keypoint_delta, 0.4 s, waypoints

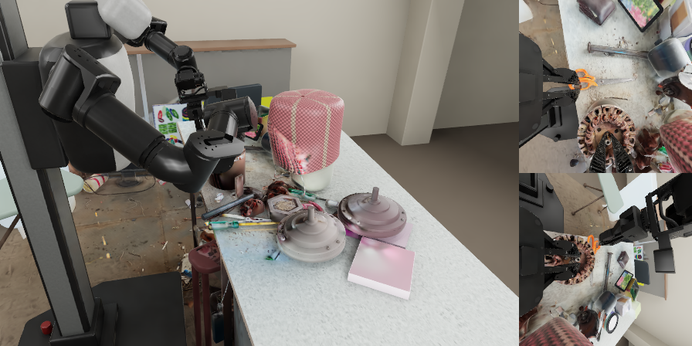R -106 583 1237, -16 64 75, 98 0 21, 12. L -199 623 1337, 17 99 2, 13 0 -99, 9. Camera 720, 1 49 87, 100 -2 0

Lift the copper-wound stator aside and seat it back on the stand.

R504418486511500503487500497 L500500500499500509501500492
